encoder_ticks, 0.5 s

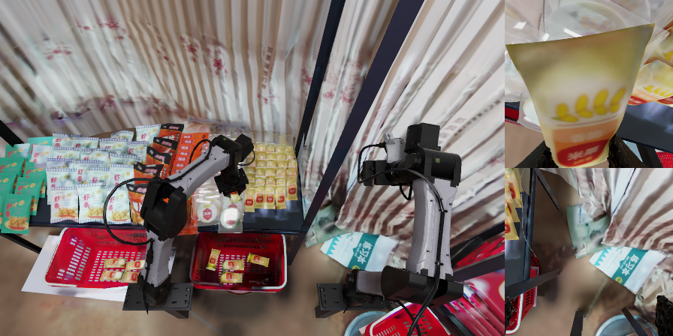R joints -12 77 99 -85 -6 -12, 273 -349 752, 46 1 -89, 1 -100 -1, 94. L joints -34 118 104 -77 5 -56, 317 77 554, -6 -7 -100, 36 -93 4, 33. Camera -154 32 1415, 56 -2 -83, 0 -100 2
1907,2921,3171,1083,1980,1917,94,1658,3387,3231,1177,2110,1415,33

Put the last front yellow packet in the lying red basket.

1907,2921,3171,1083,1980,1917,94,1795,3218,3070,1133,2158,1424,29
